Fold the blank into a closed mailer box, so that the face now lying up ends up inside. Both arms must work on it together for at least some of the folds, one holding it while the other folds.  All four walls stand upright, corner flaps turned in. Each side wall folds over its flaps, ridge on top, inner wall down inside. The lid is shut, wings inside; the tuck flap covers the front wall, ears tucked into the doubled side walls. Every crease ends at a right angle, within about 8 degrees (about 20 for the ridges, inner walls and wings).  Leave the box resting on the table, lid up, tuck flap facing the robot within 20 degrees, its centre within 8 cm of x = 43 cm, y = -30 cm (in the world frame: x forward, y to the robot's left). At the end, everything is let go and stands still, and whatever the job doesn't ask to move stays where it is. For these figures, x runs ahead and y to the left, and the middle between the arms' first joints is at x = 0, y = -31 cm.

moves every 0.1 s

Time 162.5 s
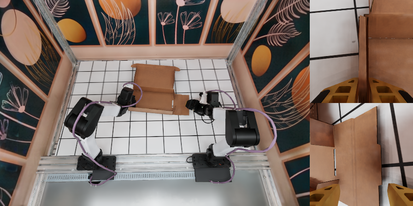C561 R557735372450569551578563491050 L464735389507568573600500490008

R499504499
R499505498
R498505497
R499504498
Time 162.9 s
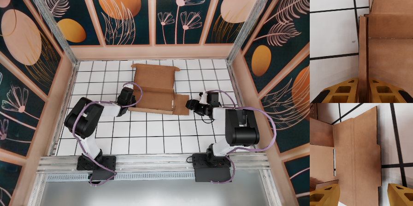C561 R556736372449569551577563492050 L464735389507568573600500490008

R499502498
hold
hold
hold
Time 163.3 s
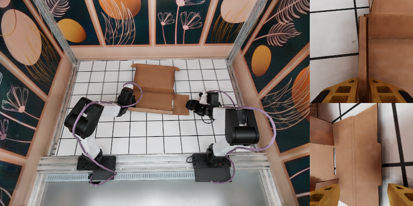C561 R556736372448569550577564492050 L464735389507568573600500490008

R493487498499500501532
R487473496497499501532
R473473492496498501517
R463480490495499500500
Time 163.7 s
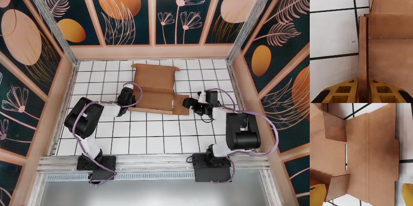C561 R551731370444568548576565496082 L464735389507568573600500490008

R467490492495501499500
R470496496495504498500
R470496502497506498500
R470496505498506498500
